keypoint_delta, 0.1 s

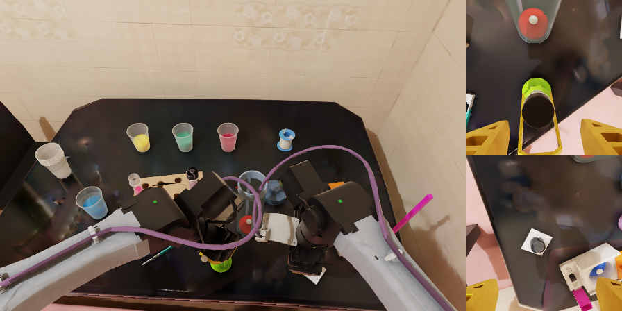R 146 603 257, 1 98 21, 19 -21 96, 68. L -33 609 276, 30 91 29, 80 -7 -60, 49. Camera 788, 0 77 64, 100 0 0

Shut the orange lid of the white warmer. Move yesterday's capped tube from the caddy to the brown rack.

R523513518481497508516503489 L504506501492502514497497506
